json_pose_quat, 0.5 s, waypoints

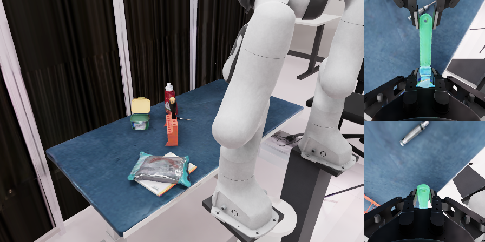R 357 -207 139, -26 34 -90, -81 -59 1, 28. L 289 -113 137, 12 -17 -98, -81 -59 0, 28. Camera -463 809 735, 69 -52 -50, -60 -80 0
{"right": {"position": [0.357, -0.207, 0.139], "rotation": [0.096, -0.870, 0.443, 0.196], "gripper": 0.028}, "left": {"position": [0.289, -0.113, 0.137], "rotation": [0.047, 0.887, -0.450, 0.093], "gripper": 0.028}}

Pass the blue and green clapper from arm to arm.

{"right": {"position": [0.357, -0.207, 0.138], "gripper": 0.000}, "left": {"position": [0.289, -0.113, 0.136], "gripper": 0.000}}
